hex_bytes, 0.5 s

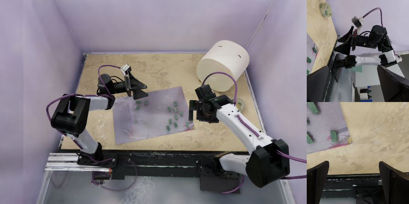R 217 807 340, 2 95 32, 100 0 -8, 87. L -63 701 459, 99 -2 16, 0 -99 -14, 86. Camera 915, -3 87 48, 100 3 0

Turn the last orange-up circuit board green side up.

done
